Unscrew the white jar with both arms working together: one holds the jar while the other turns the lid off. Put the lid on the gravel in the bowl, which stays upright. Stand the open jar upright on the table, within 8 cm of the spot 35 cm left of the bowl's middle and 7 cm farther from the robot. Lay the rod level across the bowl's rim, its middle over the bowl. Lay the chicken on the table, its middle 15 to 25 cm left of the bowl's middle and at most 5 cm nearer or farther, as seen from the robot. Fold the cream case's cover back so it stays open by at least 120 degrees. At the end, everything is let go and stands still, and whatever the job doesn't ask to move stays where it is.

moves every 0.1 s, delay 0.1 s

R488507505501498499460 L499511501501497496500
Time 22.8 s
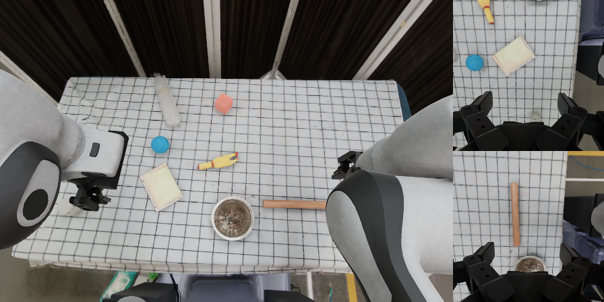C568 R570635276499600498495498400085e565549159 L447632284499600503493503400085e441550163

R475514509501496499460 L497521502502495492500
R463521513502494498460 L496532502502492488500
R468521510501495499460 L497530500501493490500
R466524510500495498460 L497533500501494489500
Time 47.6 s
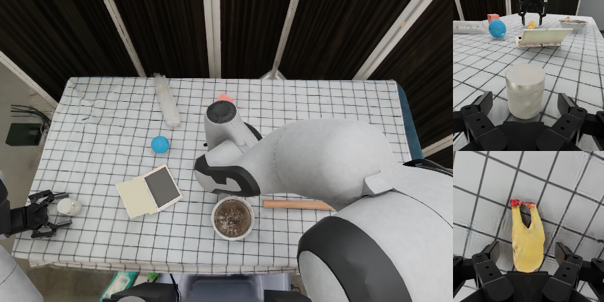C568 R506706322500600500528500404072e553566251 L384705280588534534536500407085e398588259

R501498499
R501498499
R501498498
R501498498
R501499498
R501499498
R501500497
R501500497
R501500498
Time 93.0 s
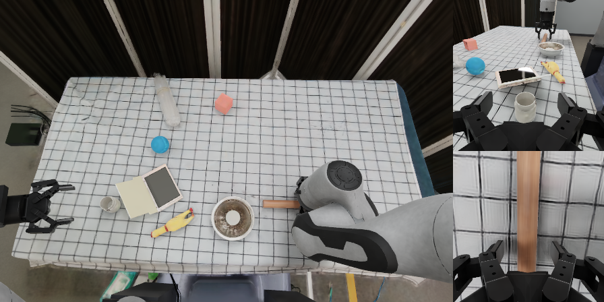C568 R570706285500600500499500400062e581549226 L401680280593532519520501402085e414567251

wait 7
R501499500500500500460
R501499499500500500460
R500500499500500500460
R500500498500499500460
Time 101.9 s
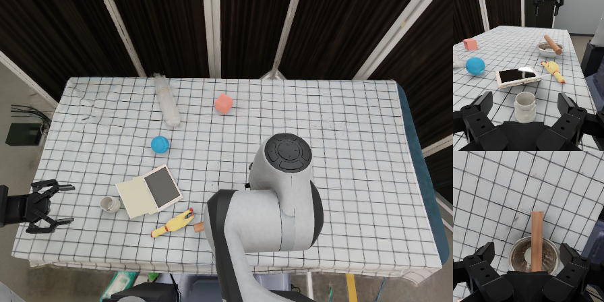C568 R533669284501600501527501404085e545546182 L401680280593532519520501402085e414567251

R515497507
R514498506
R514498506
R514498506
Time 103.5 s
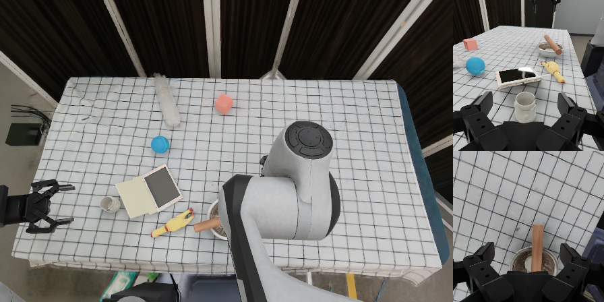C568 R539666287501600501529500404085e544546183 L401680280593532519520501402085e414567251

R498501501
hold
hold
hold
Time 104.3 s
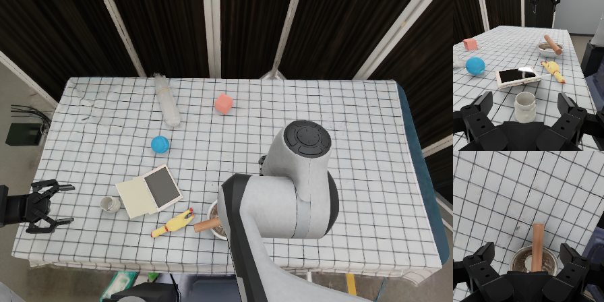C568 R539667287500600500529500404085e545545184 L401680280593532519520501402085e414567251

hold
hold
hold
hold
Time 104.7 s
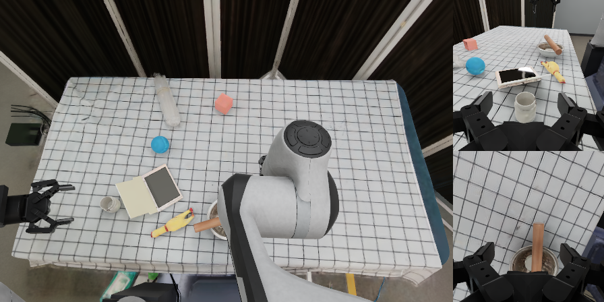C568 R539667287500600500529500404085e545545184 L401680280593532519520501402085e414567251

hold
hold
hold
hold
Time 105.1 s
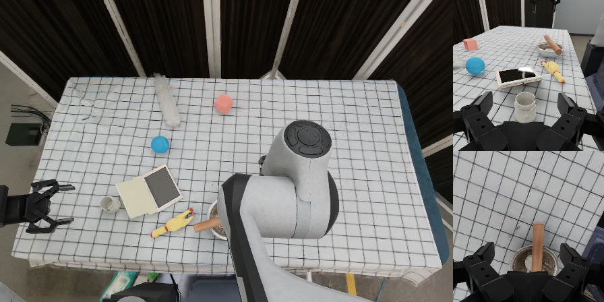C568 R539667287500600500529500404085e545545184 L401680280593532519520501402085e414567251

done
